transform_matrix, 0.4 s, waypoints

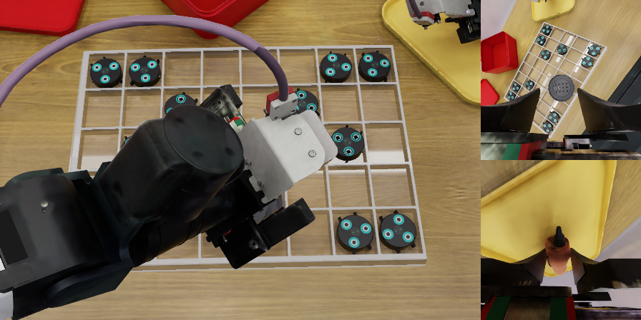R 554 -333 32, 26 12 -96, 92 28 29, 50. L 228 1 171, 57 -58 -58, -80 -55 -24, 85. Camera -1 -3 698, 43 3 -90, 3 -100 -2
right matrix: -0.299 0.917 0.264 0.554 0.954 0.277 0.117 -0.333 0.034 0.287 -0.957 0.032; gripper: 0.050
left matrix: 0.172 -0.802 0.572 0.228 -0.601 -0.545 -0.584 0.001 0.780 -0.243 -0.577 0.171; gripper: 0.085

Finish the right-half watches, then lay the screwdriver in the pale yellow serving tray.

right matrix: -0.309 0.922 0.234 0.546 0.950 0.288 0.120 -0.328 0.043 0.259 -0.965 0.029; gripper: 0.036
left matrix: 0.172 -0.803 0.571 0.228 -0.602 -0.545 -0.584 0.001 0.780 -0.243 -0.577 0.171
